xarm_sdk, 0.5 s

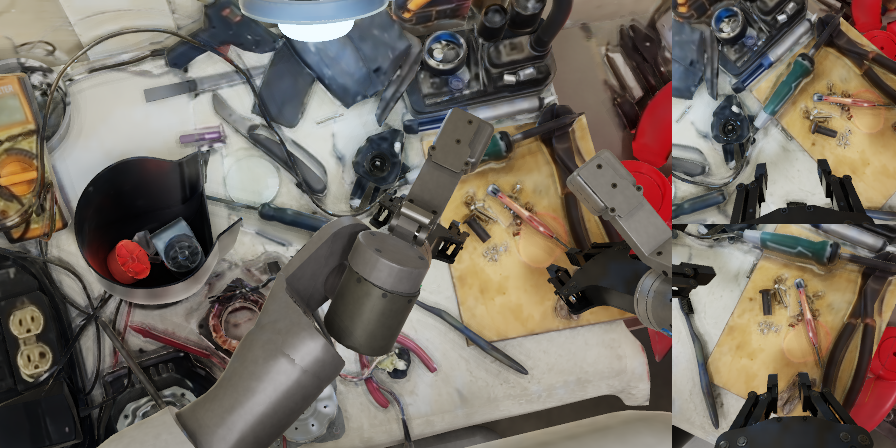R 321 -233 88, 48 25 -84, 46 -89 -1, 19. L 393 -103 103, 46 -36 -81, -64 -77 -2, 49. Camera 123 43 965, 31 -6 -95, -19 -98 0
right.set_servo_cartesian([320.6, -233.2, 87.5, -179.6, -32.7, 27.4])
right.set_gripper_position(229)
left.set_servo_cartesian([393.3, -103.1, 103.4, -178.6, -35.4, -40.3])
left.set_gripper_position(579)

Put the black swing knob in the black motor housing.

right.set_servo_cartesian([278.0, -229.6, 111.0, -179.8, -33.1, 25.0])
right.set_gripper_position(239)
left.set_servo_cartesian([385.8, -154.9, 77.2, -180.4, -35.1, -51.1])
left.set_gripper_position(584)
